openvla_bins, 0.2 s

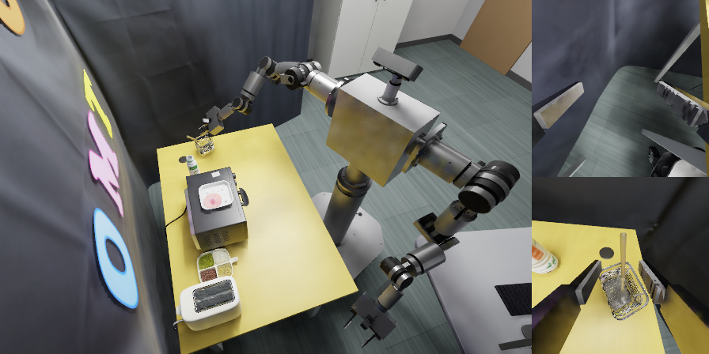R -378 -269 1604, -77 45 44, -23 -86 46, 40. L 346 612 1061, -55 80 22, -64 -58 50, 78. Base. Camera 1283, 0 -62 -79

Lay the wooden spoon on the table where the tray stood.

114 132 138 130 127 128 128 128 128 128 128 128 128 254 128 128 128
